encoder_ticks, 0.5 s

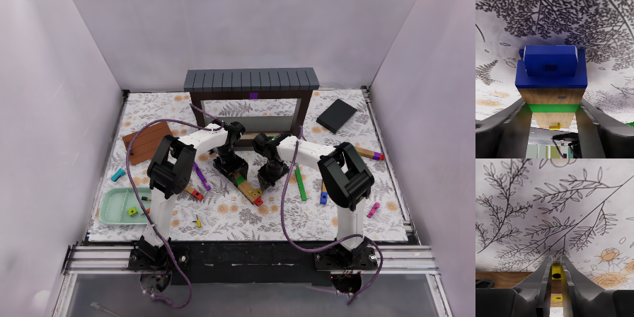R joints 38 113 76 -52 0 89, 259 -58 17, 1 0 -100, -77 -64 -1, 9. L joints -33 125 92 -62 14 -72, 281 39 21, -20 -16 -97, 64 -77 0, 40. Camera -179 23 949, 51 2 -86, 0 -100 -2
2485,3331,2910,1454,2051,3055,9,1672,3470,3095,1347,2203,1232,40

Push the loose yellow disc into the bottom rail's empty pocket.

2485,3333,2904,1458,2052,3055,9,1673,3482,3083,1358,2184,1232,0
